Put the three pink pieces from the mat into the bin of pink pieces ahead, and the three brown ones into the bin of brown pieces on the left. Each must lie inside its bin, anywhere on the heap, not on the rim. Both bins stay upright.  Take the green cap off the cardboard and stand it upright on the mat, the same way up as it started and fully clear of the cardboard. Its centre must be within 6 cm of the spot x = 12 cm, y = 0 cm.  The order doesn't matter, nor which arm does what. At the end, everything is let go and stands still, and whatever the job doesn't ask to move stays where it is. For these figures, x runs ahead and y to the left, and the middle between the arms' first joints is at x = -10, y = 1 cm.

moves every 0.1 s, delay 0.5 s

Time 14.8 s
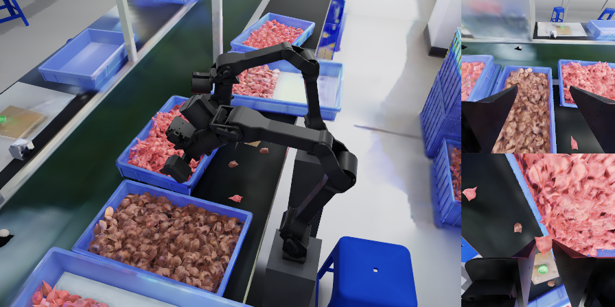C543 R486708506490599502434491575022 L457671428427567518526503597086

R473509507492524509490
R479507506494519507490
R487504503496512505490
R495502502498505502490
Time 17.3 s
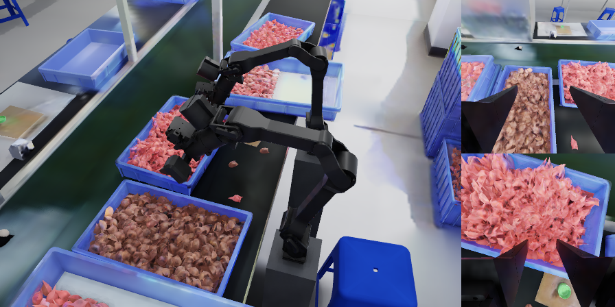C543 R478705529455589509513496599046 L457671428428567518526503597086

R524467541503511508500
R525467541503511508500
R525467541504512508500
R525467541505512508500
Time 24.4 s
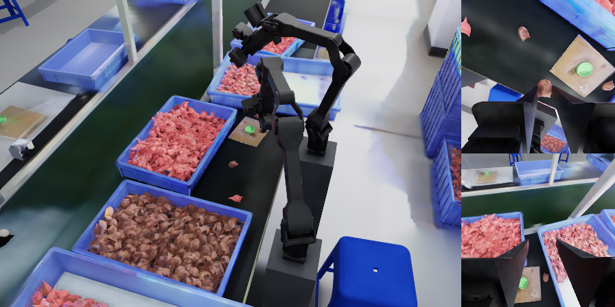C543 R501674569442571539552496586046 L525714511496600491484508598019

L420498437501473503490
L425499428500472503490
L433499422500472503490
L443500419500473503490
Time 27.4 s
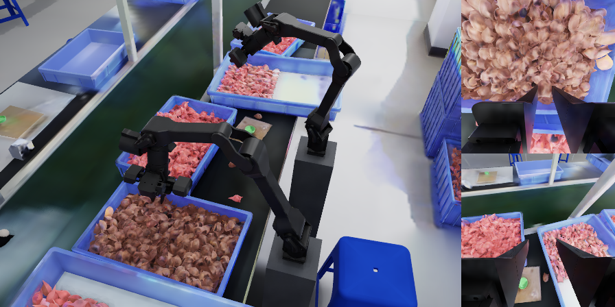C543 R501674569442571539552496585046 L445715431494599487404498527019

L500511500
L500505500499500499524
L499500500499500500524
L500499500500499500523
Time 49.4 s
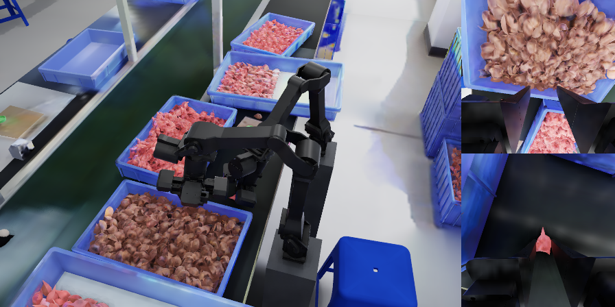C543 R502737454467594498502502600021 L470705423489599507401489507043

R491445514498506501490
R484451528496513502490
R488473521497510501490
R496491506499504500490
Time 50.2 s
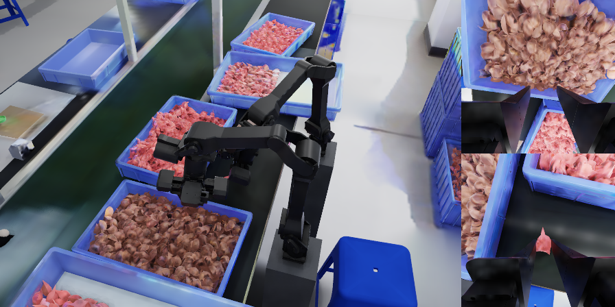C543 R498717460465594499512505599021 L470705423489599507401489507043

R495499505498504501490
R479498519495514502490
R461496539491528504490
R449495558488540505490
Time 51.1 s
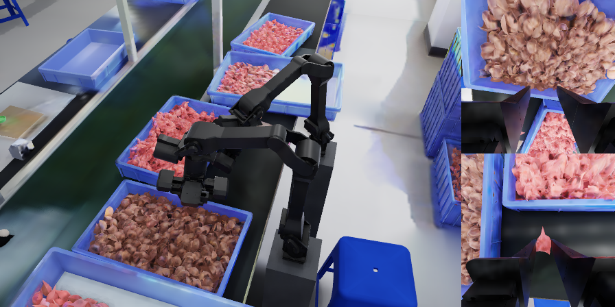C543 R484715475461592502545517588021 L470705423489599507401489507043

R494498518497509502490
R499500503
hold
hold
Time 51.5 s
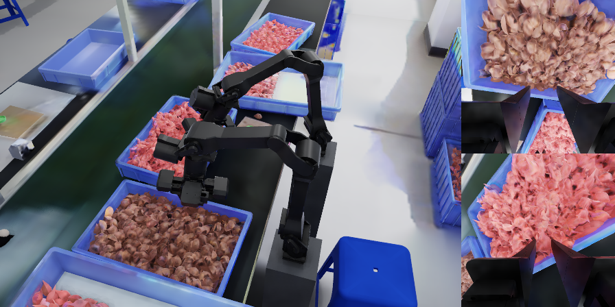C543 R468713507454588513582537543020 L470705423489599507401489507043

hold
hold
hold
R500506500
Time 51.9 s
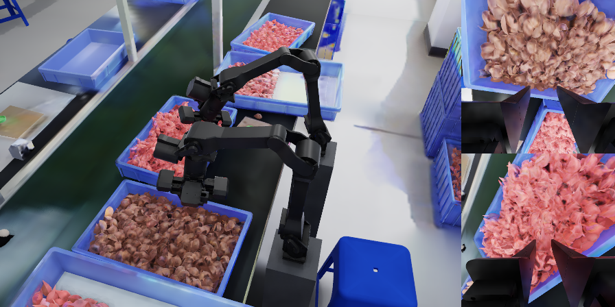C543 R467713511454588514585539536020 L470705423489599507401489507043

R500511500
R500513499
R500507499500499499523
R500501500500499500523
R500498500500499500521
hold
R500475500503507497505
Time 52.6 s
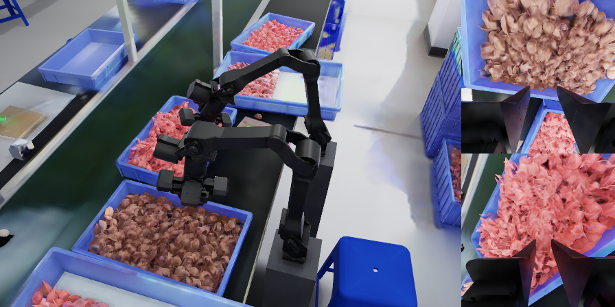C543 R467716511454588514585539536020 L470705423489599507401489507043

R501453501506514493507
R501463500504511495500
R501488500501504498500
hold
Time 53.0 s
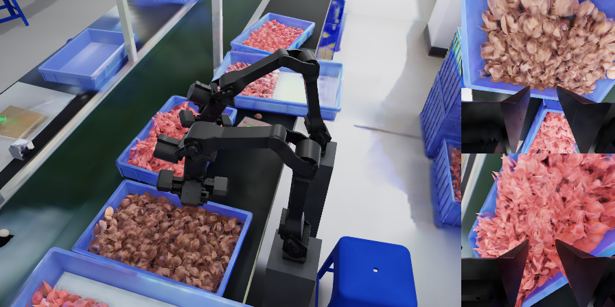C543 R467717511454588514585539536042 L470705423489599507401489507043

hold
hold
hold
R502501507500501499500
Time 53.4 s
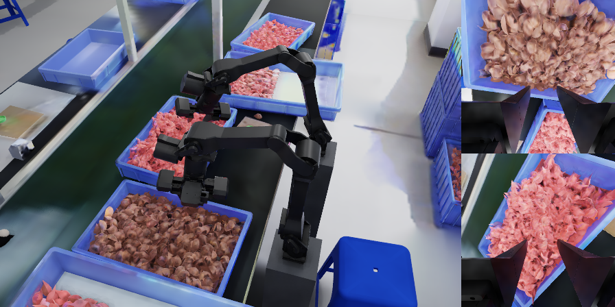C543 R467705511462590523591531527048 L470705423489599507401489507043

R510505525501504497500
R522510548502508494500
R536515566502512491500
R550518576501515489500
R563520576500517488500
R572520569499517488500
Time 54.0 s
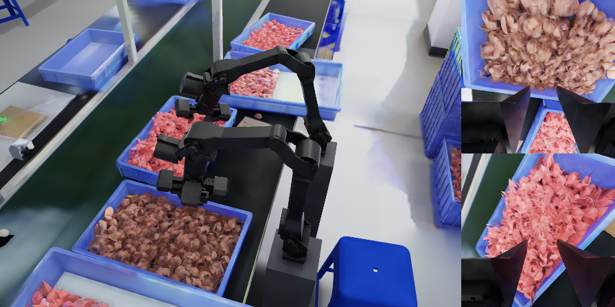C543 R469705514464590524592530525048 L470705423489599507401489507043

R576520558497517488500
R574519544496516489500
R566516531496514491500
R551512518496510493500
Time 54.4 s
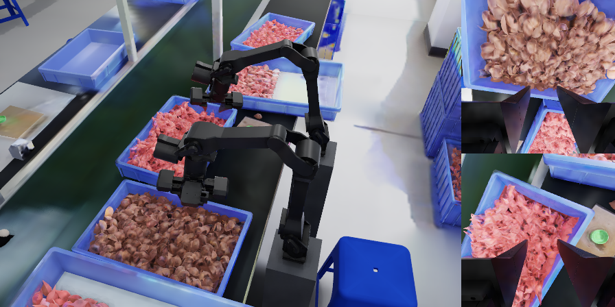C543 R484710539479593531598519510048 L470705423489599507401489507043

R531508509497506496500
R513503503499502498500
R503501500
hold
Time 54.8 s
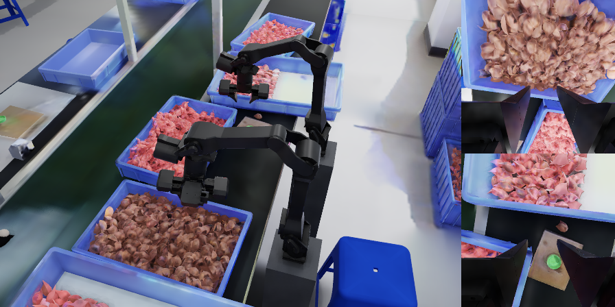C543 R517718562503596528599502484048 L470705423489599507401489507043

hold
hold
hold
R500502500
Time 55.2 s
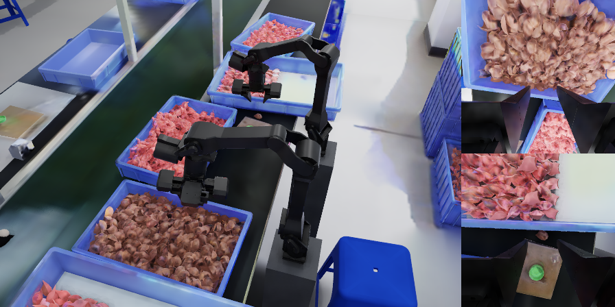C543 R525720564508596526598498479048 L470705423489599507401489507043

R501504501
R501505501501501500500
R500505501
R500505501
R500505500500501499500
R501505501
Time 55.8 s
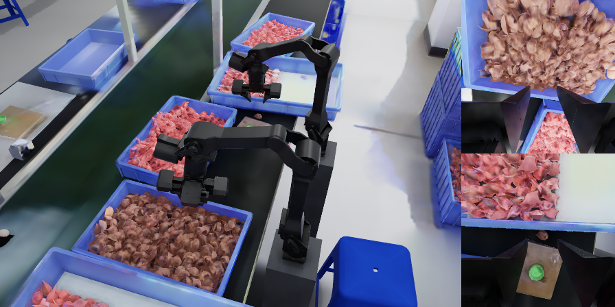C543 R525720564508596526598498480048 L470705423489599507401489507043

R501505501501501500500
R500504501
R501505500
R500505500501501499500
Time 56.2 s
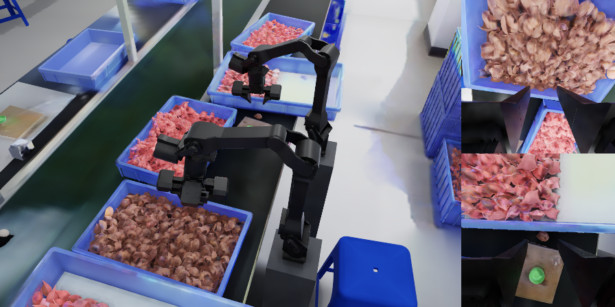C543 R525722564508596527598498479048 L470705423489599507401489507043

R500505501
R500505501
R501505501
R501505500501501500500
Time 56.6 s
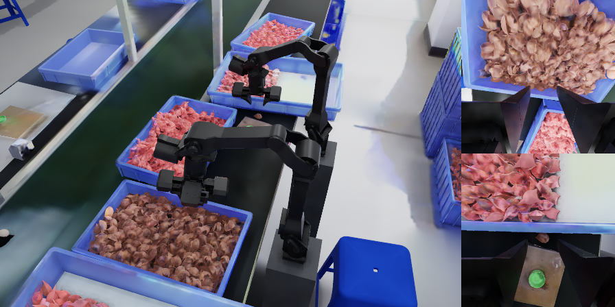C543 R525724565508596528597498478048 L470705423489599507401489507043

R500505500
R501505501
R500505501
R501505501501501499500
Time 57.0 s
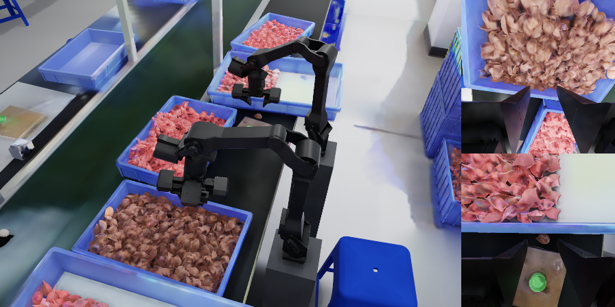C543 R525726565509595529597498477048 L470705423489599507401489507043

R501504501
R501504500
R500505500
R500505500
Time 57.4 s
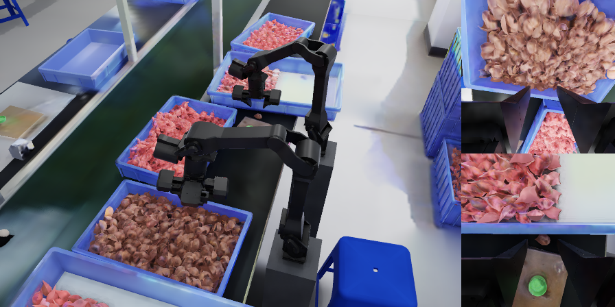C543 R525727565509595529597498476048 L470705423489599507401489507043

R500505501501501500500
R500505501
R500505501
R501505501501501499500
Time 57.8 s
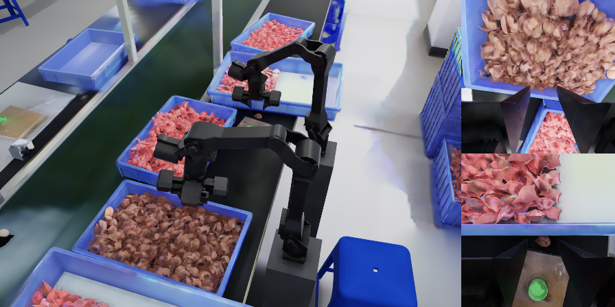C543 R525729565510595530597498475048 L470705423489599507401489507043

R501505500
R501505500
R501505500
R501505500501500500500
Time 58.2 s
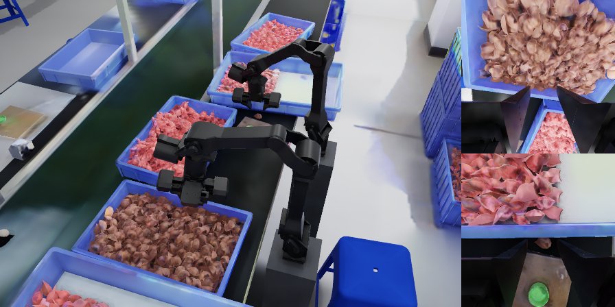C543 R525731566510594531597498474048 L470705423489599507401489507043

R501505501
R501505501501501499500
R500505501
R500505501
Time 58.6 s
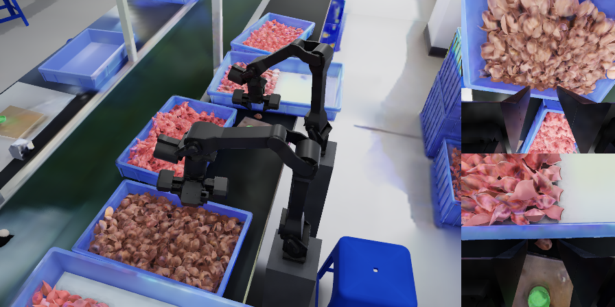C543 R526732566511594532596497473048 L470705423489599507401489507043

R500505501501501500500
R501505500
R501505501
R500505501
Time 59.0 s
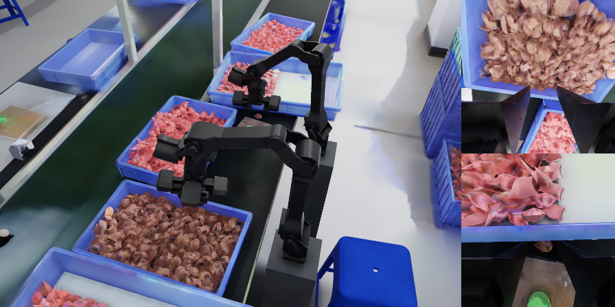C543 R526735566512594533596497472048 L470705423489599507401489507043

R500504500500501500500
R500502500
hold
hold
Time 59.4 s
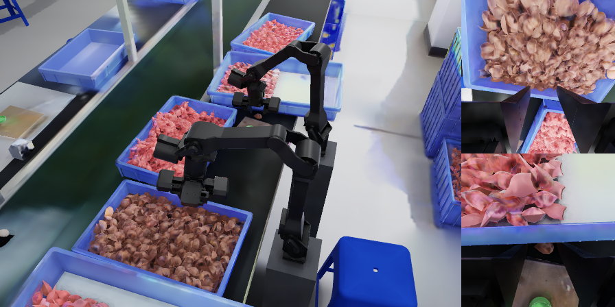C543 R526736567512593534596498472048 L470705423489599507401489507043

hold
R495500500
R491500500501500500500
R489500500
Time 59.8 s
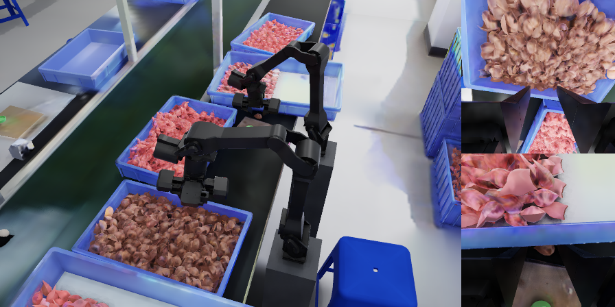C543 R526737567513593534596498471048 L470705423489599507401489507043

R490500500
R493500500
R500500499500500499478
R504501498500500499478
R504501498500500500491
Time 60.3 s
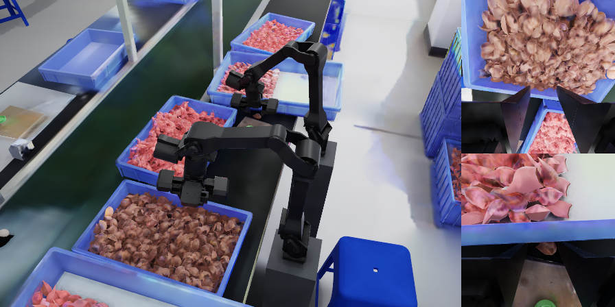C543 R524737567513593535596498471048 L470705423489599507401489507043

R502501498
R502501499500500499520
R502500499500500499520
R502488497499500500511
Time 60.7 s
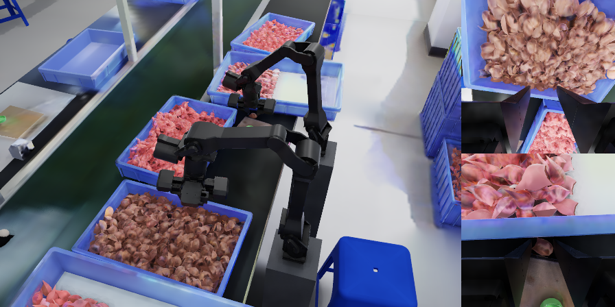C543 R522737567513593536596498471028 L470705423489599507401489507043

R503475496
R501481497
R501494498
hold
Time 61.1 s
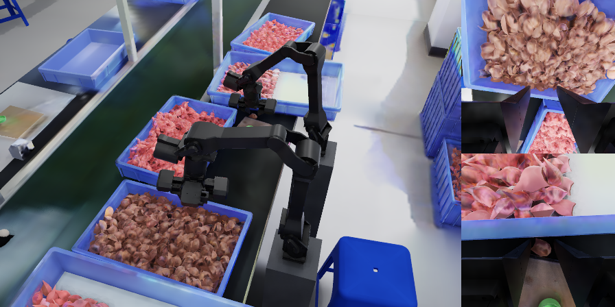C543 R523737567514593535596497471051 L470705423489599507401489507043

hold
hold
R499502501
R497504502500499500500
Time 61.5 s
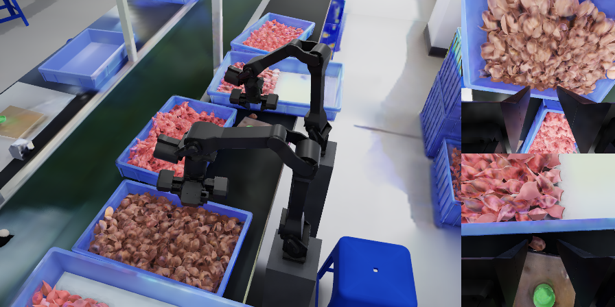C543 R523731565513593535596497471047 L470705423489599507401489507043

R497505502
R497505502
R497505501499499500500
R498504501
R497503502
R498502502
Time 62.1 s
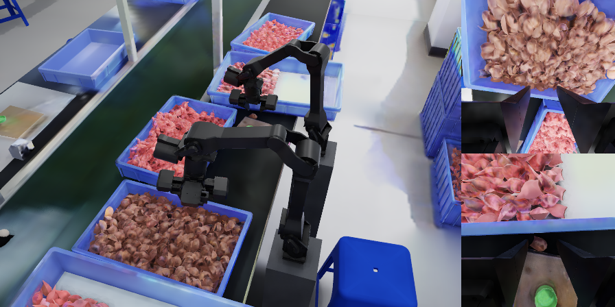C543 R522732566513593535596498471047 L470705423489599507401489507043

R499503501
R500504500
R500505499
R500504500
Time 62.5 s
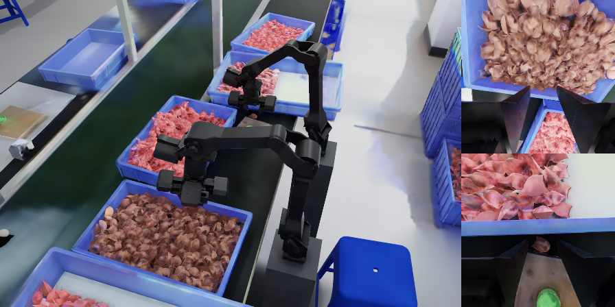C543 R522734566513593534596497472047 L470705423489599507401489507043

R500505500
R500504500
R500505499
R500503500
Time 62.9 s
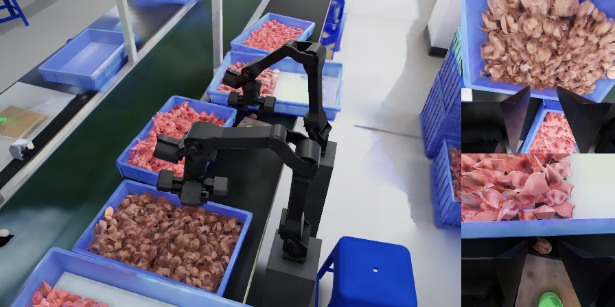C543 R521735567513593534596497472047 L470705423489599507401489507043

R500501500500499500481
R500500500500499500481
R500500500500499500492
hold
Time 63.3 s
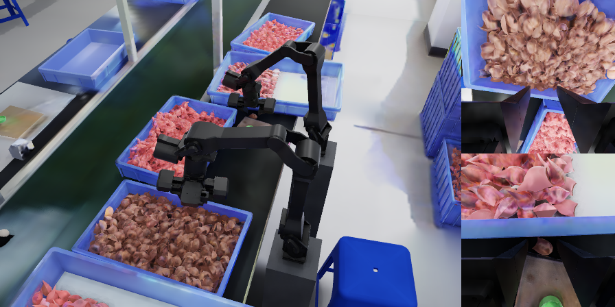C543 R521737567513593534596497472047 L470705423489599507401489507043

hold
hold
hold
hold
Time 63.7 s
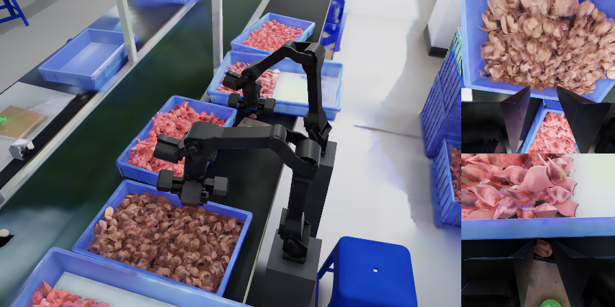C543 R522737567512593535596497473028 L470705423489599507401489507043

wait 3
R506501498
R512501495500501500500
R514500493
R512500495
R512501495500503500500
R513500495500506500500
R515500494500507499500
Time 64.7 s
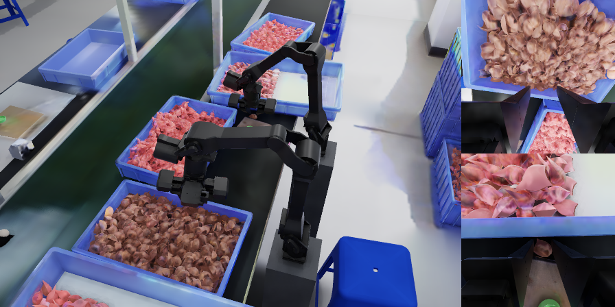C543 R522737567511593535596498473028 L470705423489599507401489507043

R513501495500506499500
R513501494500506500500
R514501494499506500500
R516500494500507499500
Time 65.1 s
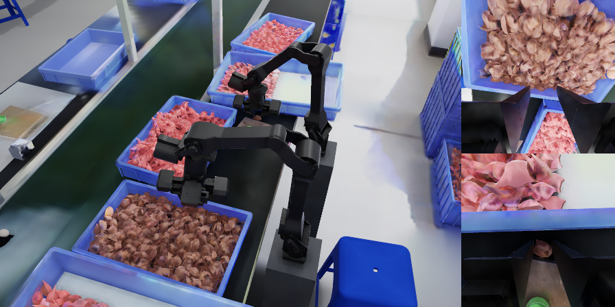C543 R527737564512593535595499469028 L470705423489599507401489507043

R513500495500505499500
R513501494500505499500
R513501494500506500500
R515500494500507500500
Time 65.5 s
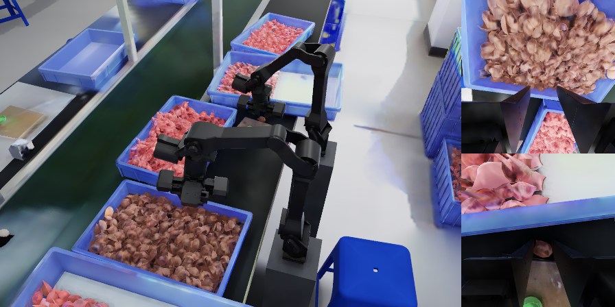C543 R532737562515593533592499461029 L470705423489599507401489507043

R513500495500506500500
R513500495500506499500
R513500494500506500500
R514500494500506500500
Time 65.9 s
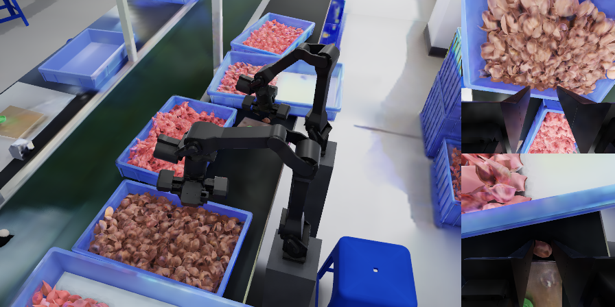C543 R536737560517593532590499455029 L470705423489599507401489507043

R512500495500505499500
R511500496500505499500
R510499496501505500500
R511500496501505500500
